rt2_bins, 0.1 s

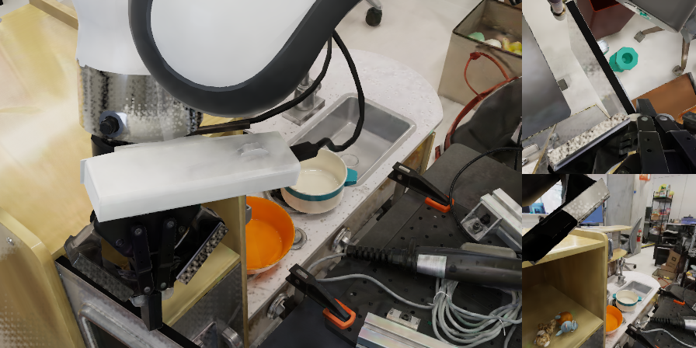R 302 401 526, -22 29 -93, 36 91 20, 1. Camera 34 556 991, 48 -51 -71, -73 -68 0

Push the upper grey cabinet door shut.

0 127 126 121 127 127 128 252
